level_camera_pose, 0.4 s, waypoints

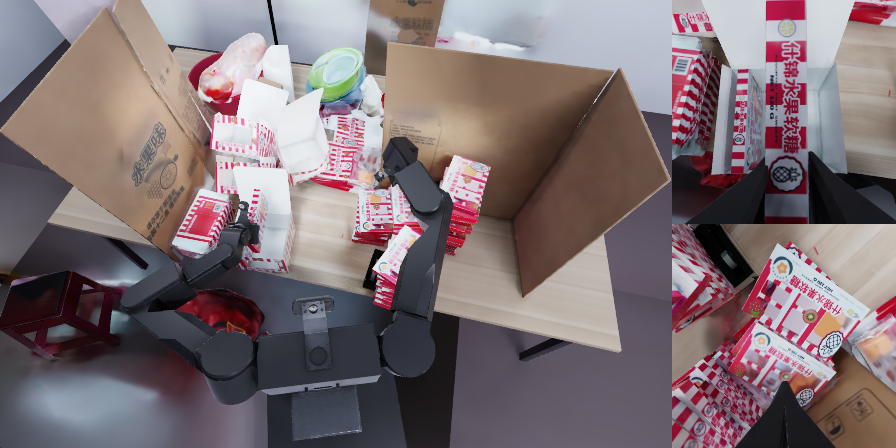R 185 1051 779, -11 99 -7, -56 0 83, 0. L -320 1092 620, 8 79 61, 99 -1 -12, 25. Camera 1390, -2 86 51, 100 2 0
R546763445489599493444500583000 L420773405508579561599499488025

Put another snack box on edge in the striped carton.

L418773405507579561599500489015
